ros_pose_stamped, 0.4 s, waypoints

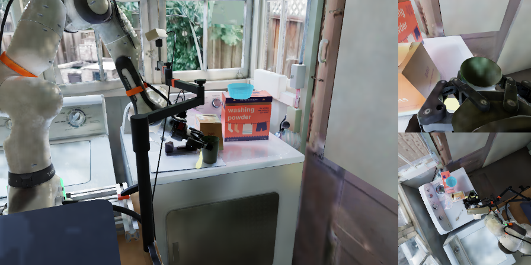R 185 -611 81, -29 -86 -41, -95 31 1, 75. Camera -921 -194 565, 89 -30 -34, -32 -95 0
pose: {position: {x: 0.1851, y: -0.6111, z: 0.0806}, orientation: {x: 0.495, y: -0.679, z: 0.315, w: 0.442}}
gripper: {position: 0.0747}

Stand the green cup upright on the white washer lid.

pose: {position: {x: 0.1881, y: -0.5862, z: 0.1120}, orientation: {x: 0.493, y: -0.680, z: 0.314, w: 0.443}}
gripper: {position: 0.0339}
